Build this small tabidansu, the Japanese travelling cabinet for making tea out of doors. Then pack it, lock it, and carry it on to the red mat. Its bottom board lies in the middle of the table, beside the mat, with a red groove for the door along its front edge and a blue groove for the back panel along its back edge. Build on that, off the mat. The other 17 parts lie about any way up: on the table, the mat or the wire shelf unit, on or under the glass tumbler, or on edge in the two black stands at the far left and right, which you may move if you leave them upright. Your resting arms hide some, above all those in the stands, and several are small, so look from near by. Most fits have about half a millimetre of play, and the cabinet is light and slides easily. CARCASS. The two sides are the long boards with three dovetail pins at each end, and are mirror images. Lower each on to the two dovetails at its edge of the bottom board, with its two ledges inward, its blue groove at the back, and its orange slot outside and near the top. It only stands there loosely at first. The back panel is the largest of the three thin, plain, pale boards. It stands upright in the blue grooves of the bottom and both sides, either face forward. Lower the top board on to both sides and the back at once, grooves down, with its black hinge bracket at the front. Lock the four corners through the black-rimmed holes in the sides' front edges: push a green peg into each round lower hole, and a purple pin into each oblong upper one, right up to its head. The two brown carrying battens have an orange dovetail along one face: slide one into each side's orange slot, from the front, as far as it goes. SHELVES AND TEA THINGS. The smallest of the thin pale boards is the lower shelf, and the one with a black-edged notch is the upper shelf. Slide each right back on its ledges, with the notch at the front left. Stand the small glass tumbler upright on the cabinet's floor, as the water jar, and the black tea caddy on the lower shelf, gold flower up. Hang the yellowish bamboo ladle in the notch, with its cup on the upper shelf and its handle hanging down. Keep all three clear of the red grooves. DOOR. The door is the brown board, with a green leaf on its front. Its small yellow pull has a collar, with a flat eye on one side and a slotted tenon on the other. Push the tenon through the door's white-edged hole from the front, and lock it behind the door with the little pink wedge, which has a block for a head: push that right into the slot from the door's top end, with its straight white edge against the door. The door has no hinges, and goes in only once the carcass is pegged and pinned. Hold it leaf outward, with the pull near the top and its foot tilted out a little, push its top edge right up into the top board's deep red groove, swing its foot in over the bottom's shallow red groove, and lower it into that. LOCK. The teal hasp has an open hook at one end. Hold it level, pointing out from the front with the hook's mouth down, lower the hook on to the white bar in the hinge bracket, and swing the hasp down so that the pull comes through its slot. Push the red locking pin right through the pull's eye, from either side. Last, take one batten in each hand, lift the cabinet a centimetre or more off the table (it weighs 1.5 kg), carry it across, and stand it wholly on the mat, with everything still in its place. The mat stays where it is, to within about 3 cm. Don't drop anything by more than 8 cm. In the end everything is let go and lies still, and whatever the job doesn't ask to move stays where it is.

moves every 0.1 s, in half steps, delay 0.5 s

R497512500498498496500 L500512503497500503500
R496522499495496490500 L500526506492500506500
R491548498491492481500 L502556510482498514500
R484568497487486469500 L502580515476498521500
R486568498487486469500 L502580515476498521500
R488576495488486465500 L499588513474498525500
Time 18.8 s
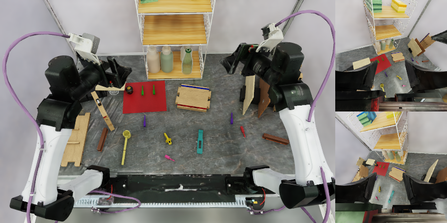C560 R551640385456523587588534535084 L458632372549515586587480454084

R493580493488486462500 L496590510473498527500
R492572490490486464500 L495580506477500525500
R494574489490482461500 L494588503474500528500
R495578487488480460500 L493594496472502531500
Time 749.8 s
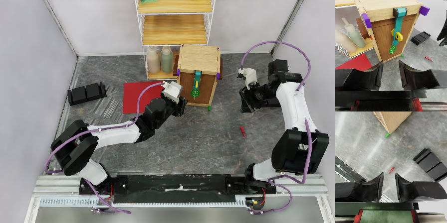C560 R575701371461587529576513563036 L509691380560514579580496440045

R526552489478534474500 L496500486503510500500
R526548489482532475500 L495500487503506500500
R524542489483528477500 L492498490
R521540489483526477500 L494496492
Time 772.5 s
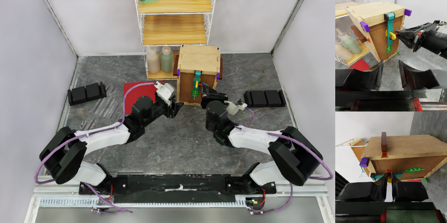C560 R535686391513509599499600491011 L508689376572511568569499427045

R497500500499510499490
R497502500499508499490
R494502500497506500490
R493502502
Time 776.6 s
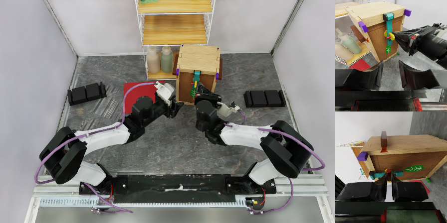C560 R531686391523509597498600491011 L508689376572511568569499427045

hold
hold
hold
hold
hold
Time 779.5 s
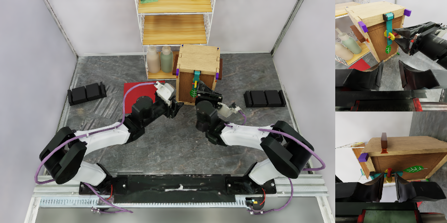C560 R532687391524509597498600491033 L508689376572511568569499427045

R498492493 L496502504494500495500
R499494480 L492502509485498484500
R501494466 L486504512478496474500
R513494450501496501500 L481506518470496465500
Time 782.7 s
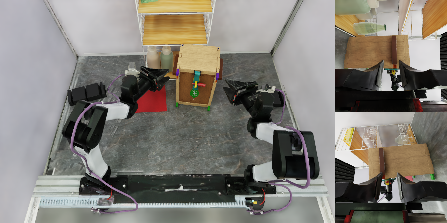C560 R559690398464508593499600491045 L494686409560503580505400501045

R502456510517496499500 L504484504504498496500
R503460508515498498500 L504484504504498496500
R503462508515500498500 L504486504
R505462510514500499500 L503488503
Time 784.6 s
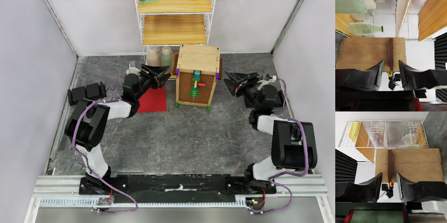C560 R559684403458500591500600500045 L496684412558500581500400501045

R494498519 L511516515493500502500
R495498517 L512516516493500502500
R494502516 L512516516492500503500
R496502513 L509516511492500503500
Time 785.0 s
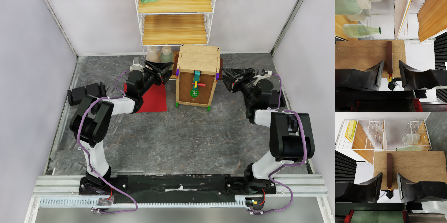C560 R556685409456501590500600499045 L500682416559498581499400498045

R498504509 L506516511492500503500
R497504506 L506518511492500503500
R499504504 L505518510492500503500
R499504504 L503518506492500503500
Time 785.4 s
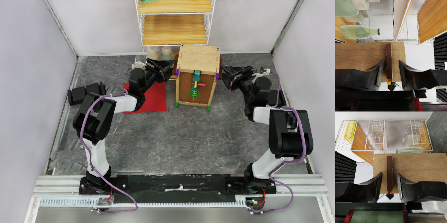C560 R555684412456500590500600500045 L502682418559497581498400498045

R499504504 L501518501494500503500
R497504503 L501516501494500503500
R497504503 L501516501494500503500
L500512500
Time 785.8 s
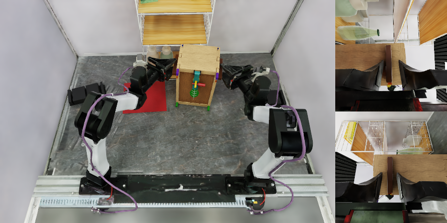C560 R555684412456500590500600500045 L503682420559497581498400498045

L500508500
L500504500
hold
hold
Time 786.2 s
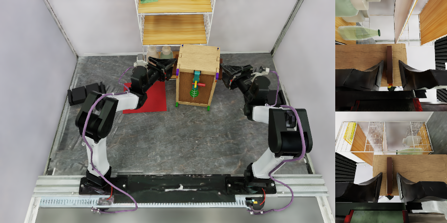C560 R554684413457500590500600500045 L503683420559499581499400499045

R500500500500500500460 L500498500500500500460
R500500500500500500460 L500498500500498500460
R500500500500500500467 L500498500500500500468
R500500500500500500484 L499506499499500501483
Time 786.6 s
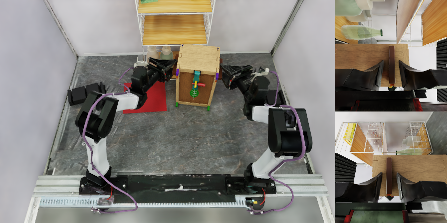C560 R554685413458500591500600500045 L503684420559501581500400501045

R500500500500500500484 L499504499499500501483
R500500500500500500484 L499504499499500501483
L499504499
L499504499
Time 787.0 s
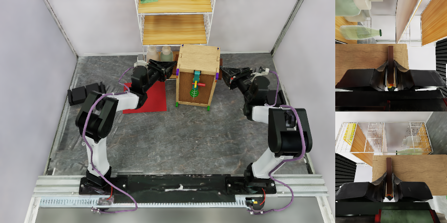C560 R554685413458500591500600500017 L503684420559500581499400501017

L499504499
L499504499
L499504499
L499504499
L499504499
L499504499
L499504499
L499504499
L499504499
L499504499
L499504499
R500494500 L500496500
R500486500 L500488500
R500480500 L500482500
R501472499 L500474500
R500466497 L501468499
R501460496 L501462499
R501452496 L501454499
R501446493 L501448496504500493490
R502440491507500501490 L501442496505500494490
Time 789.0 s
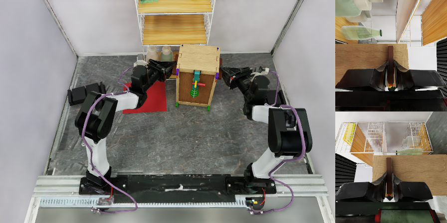C560 R554685413458501591500600499017 L503683420559502581501400501017

R501434490509500502490 L501436493507500493490
R502434491510500504490 L501436496508502491490
R501434493513500504490 L503436497509502490490
R503434494514500505490 L501436499509502490490
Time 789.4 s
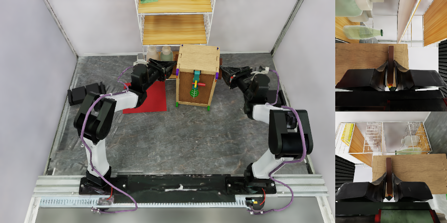C560 R554684413458504590501600496017 L503683420558505581503400504017

R503434494516500503490 L501436499511502488490
R501434493516500503490 L501438499511502488490
R501434493516500503490 L501438499511502488490
R501436493517500505490 L501438499511502488490
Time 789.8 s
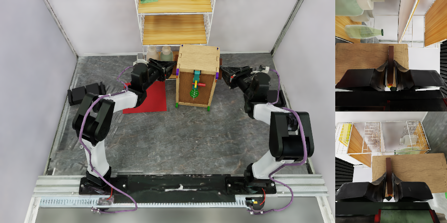C560 R554684413458507590502600493017 L503683420558507581504400506017

R501438496517500505490 L500440500512500489490
R501440499520500505490 L501442501514500488490
R500442500520500505490 L500444503514500488490
R499444501520500505490 L500446503515500489490
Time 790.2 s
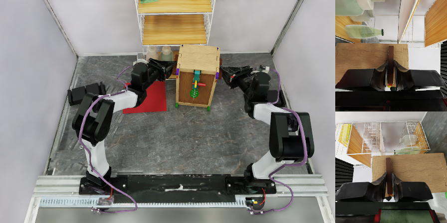C560 R554684412458508590502600492017 L503683420558508581505400507017

R499448501519500503490 L500448503515500489490
R500452503518500501490 L499452501517498491490
R502456504518500501490 L499454501515498492490
R500464503516500501490 L499456501517500494490
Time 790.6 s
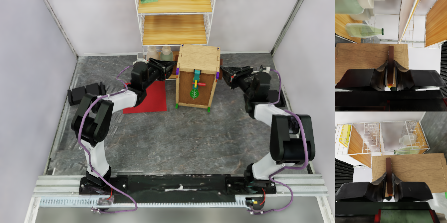C560 R554683412458509590501600491017 L503682419559509580504400508017

R500468503516500501490 L500460500515500495490
R499472501513500501490 L500464500513500495490
R501480501510500501490 L499472499511500497490
R500486500507500501490 L500480500507500498490
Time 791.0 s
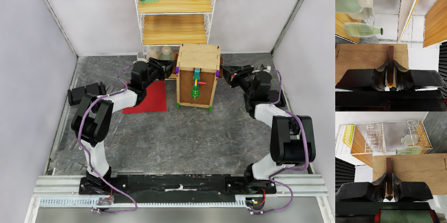C560 R554681412458507591500600493017 L503681420559508580503400508017

R500490500 L500486500
R500494500 L500492500
R501496499 L500494500
R501496499 L500494500
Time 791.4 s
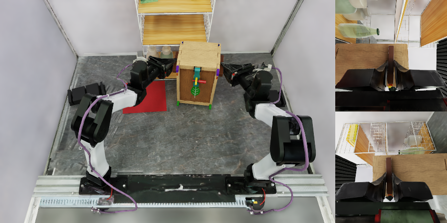C560 R554678412458503591500600497017 L503678420559504581501400505017

R500496500 L500494500
R500496500 L500494500
R500496500 L500494500
R500496500 L500494500
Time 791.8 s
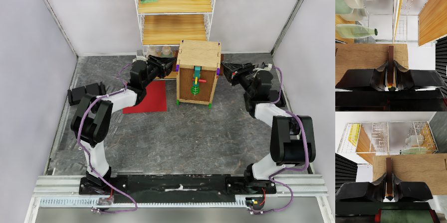C560 R554677412458502591500600497017 L503677420559503581501400503017

R500494500 L500494500
R500496500 L500494500
R500496500 L500494500
R500496500 L500494500
R500496500 L500496500
R500496500 L500496500
R500496500
R500496500
R500496500
R500496500 L500496500
R500496500
R489496501 L486496498
R476496500504498498490 L473496497501498499490
R455496499504496498490 L453498492501496499490
R436498499503494500490 L439502487501496499490
R426500501501492499490 L426510484499494499490
R424504504500492497490 L424514485499494499490
R427504506500492497490 L427514485499494499490
R424506509500492497490 L426516487499494499490
R424510509500492497490 L426518487497492497490
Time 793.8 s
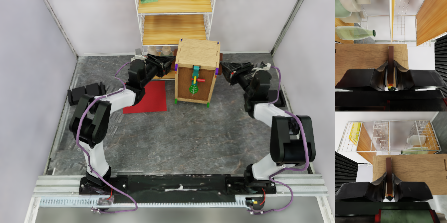C560 R550676412458500591499600499017 L499675419558502582501400501017

R425512511498492496490 L426522487497494497490
R427512509498492496490 L427522488497494497490
R428510511500492497490 L429520489497494497490
R428510511500492497490 L429520489497494497490
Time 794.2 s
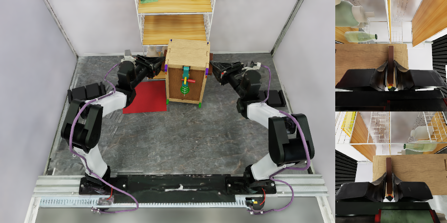C560 R540675412455499589499600500017 L489673418555501583501400501017

R427512512498492496490 L429522489497494497490
R427512512498492496490 L427524491497494497490
R428514511498492496490 L430522491497494497490
R430514512498494496490 L430524491496494499490
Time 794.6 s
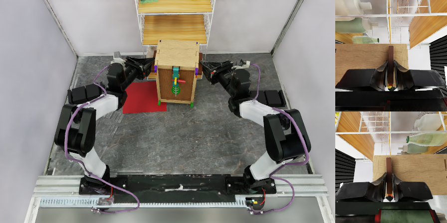C560 R529675412452499588499600500017 L478673416553501585501400501017

R430516512498494496490 L432526492496494499490
R430518512497494494490 L432528492494494497490
R430518512497494494490 L432530492494494497490
R430520512497494494490 L432530492494494497490
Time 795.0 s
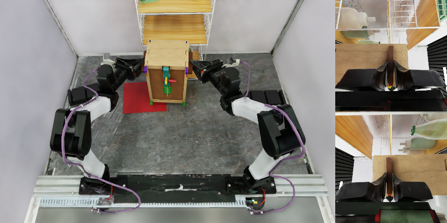C560 R519674413449499586498600500017 L468673416550500587501400500017

R431522513495494493490 L432532492494494497490
R430522515495494493490 L432532495493494496490
R431522513495494493490 L433534493491494498490
R431524513495494493490 L433534493491494498490
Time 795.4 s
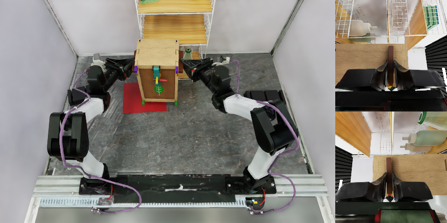C560 R509674414446498584498600501017 L458672415547500588501400499017

R434524513495494493490 L436536493491494498490
R452526508495496493490 L454538494490496496490
R469534507495496493490 L470546494490496496490
R479542505495498493490 L481554494490498496490
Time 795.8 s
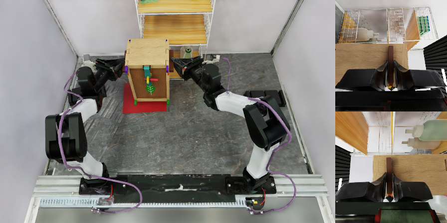C560 R499673416443497582497600501017 L448672415544499590501400498017

R483548506495498493490 L486560495490498496490
R485552505495498493490 L487566496491498495490
R487550505495498493490 L490564499491498495490
R492546503497500492490 L493562502491500495490
